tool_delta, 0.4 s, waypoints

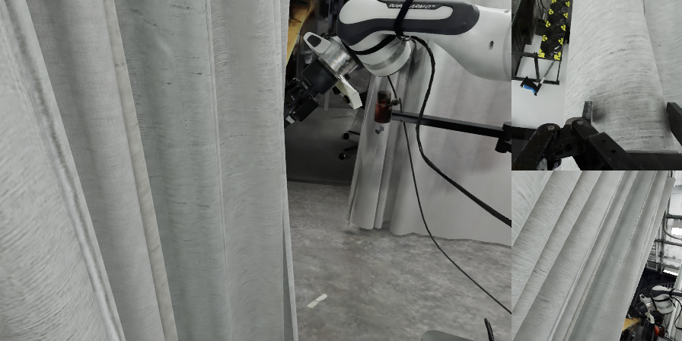R 51 398 907, -69 72 -11, 19 2 -98, 71. Camera 736, 0 51 86, 100 0 0

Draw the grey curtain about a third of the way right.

R474578527499499503463
